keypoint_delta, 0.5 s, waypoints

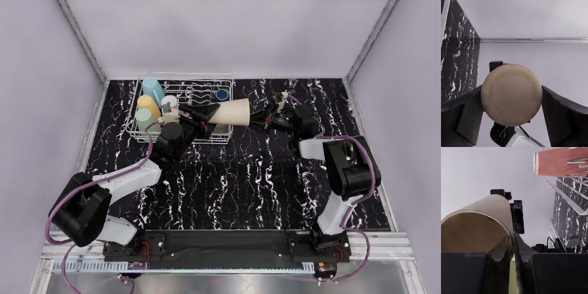R 76 738 537, -92 -2 39, -4 100 -5, 5. L -26 697 532, 46 4 89, 3 -100 3, 67. Camera 952, -1 86 50, 100 1 0

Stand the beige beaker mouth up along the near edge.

R495490500502498502502489504 L499495501502474496506513499
